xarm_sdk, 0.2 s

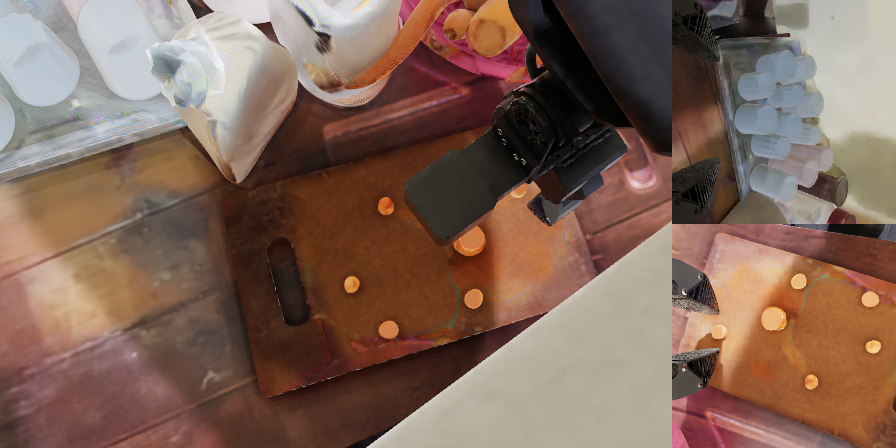R 291 -167 46, -1 0 -100, 96 26 -1, 34. L 370 333 184, 78 -23 -59, -26 -96 2, 92. Camera 162 49 835, 19 -7 -98, -35 -94 0
right.set_servo_cartesian([290.8, -167.4, 46.1, -179.6, -0.1, 105.2])
right.set_gripper_position(312)
left.set_servo_cartesian([369.9, 333.3, 184.2, 177.7, -54.1, -13.3])
left.set_gripper_position(850)

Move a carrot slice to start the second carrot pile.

right.set_servo_cartesian([291.8, -170.5, 40.5, -179.6, -0.2, 105.2])
right.set_gripper_position(314)
